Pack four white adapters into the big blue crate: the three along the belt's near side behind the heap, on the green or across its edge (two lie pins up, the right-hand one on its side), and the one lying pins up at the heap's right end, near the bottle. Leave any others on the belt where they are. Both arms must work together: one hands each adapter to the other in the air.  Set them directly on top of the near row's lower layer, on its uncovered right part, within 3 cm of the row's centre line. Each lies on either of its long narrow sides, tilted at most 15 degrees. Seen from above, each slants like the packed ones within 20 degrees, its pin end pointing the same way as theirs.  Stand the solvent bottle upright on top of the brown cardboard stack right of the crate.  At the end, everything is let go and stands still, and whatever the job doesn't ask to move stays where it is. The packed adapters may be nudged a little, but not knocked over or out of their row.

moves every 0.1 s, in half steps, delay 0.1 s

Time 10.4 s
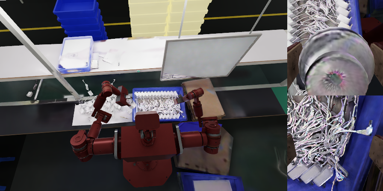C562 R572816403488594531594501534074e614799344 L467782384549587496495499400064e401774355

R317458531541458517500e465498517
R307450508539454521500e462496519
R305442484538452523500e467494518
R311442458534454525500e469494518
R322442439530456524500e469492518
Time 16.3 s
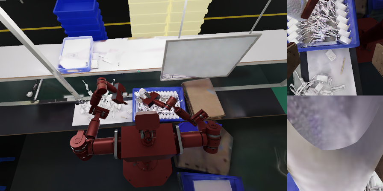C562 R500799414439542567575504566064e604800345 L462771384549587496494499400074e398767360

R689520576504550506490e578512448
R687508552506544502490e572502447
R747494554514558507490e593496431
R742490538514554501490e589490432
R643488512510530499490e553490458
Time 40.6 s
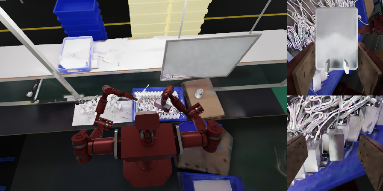C562 R535823380499600499586500448050e589790359 L478802399580560495554426460035e402791342

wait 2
R489498507502500504500e498498502
R458490525511502513500e492494503
R421478544522504524500e483490507
R389460558530502534500e479488509
R371442565533502543500e477484510
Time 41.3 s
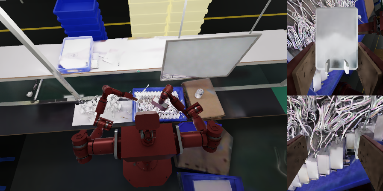C562 R522819387486598510583517447050e587789360 L478802399580560495554426460035e402791342

R365424560533502545500e475484510
R372414551531500544500e475484510
R387412540527498540500e479486509
R416426526522498532500e483488507
R449454512513498519500e490494503
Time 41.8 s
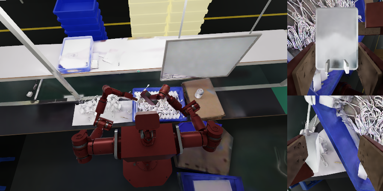C562 R490799401451580535567561457050e581785362 L478802399580560495554426460035e402791342

R482482505506500506500e496498502
R496496502
hold
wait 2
R487516507500498500500e498504496
R466548520498496502500e493512487
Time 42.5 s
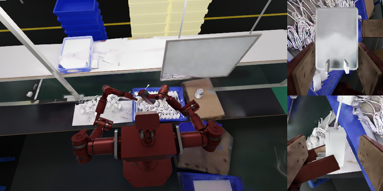C562 R485795403446575538564566461050e579784362 L478802399579560495554426460035e402791342

R462554521498494502500e491512487
R481530509e494506494
R496506502
hold
hold
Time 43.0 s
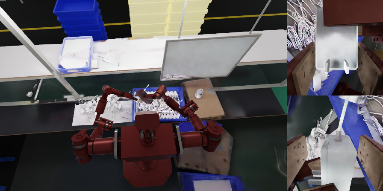C562 R480802406445575537564567462050e578785361 L478802399579560495554426460035e402791342

hold
R500500500500500500460
R500500500500500500460
R500500500502500500474
R500500498502500500475
R500500500500500500475
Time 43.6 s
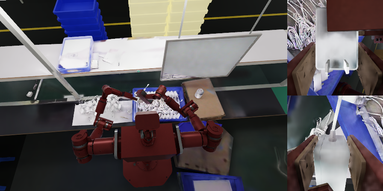C562 R480802406445575537564566462025e578786361 L477802399580560495554426460035e402791342

hold
hold
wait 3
L500500500500500500523
L500500500500500500523
L500500500500500500515
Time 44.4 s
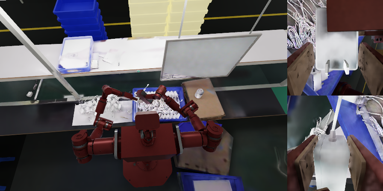C562 R480802406445575537565566462025e578786361 L477802399579560495554426461058e402790342

hold
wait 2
L490492501
L480486501
L476484502
L478482502
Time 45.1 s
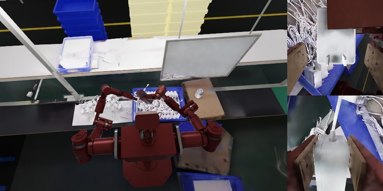C562 R480802406445575537565566462025e578786361 L475800399579560495554426460058e401790343

L478482502
L478482500
L478484502
L488492501
L496498500
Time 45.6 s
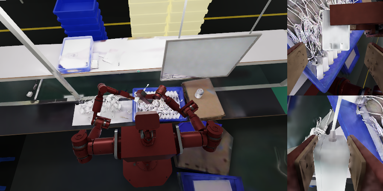C562 R480802406445575537565566462025e579786361 L469796400580560495554426460058e398788344

hold
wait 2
R510506497498500498490e504500500
R537522489493502489490e516504501
R570540477487502481490e530506502
R605554468482500475490e548510501
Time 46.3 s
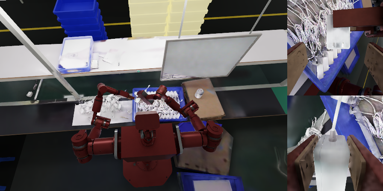C562 R485805404449579534568562460025e581786361 L469796400580560495554426460058e398788344

R633564458478500468490e558512498
R650562447477500462490e564512497
R659556437475500460490e565510495
R661546436477498462490e567510493
R653534437479498464490e563508491
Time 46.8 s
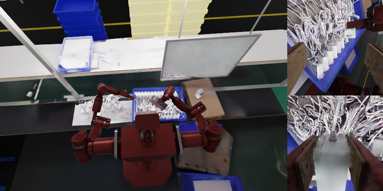C562 R522821390477596516582527450025e596789361 L469796400580560495554426460058e398788344

R633522441480498468490e553506492
R602514453484498475490e539504493
R560506474491500485490e522502496
R523502492498500494490e508500499
R504500498
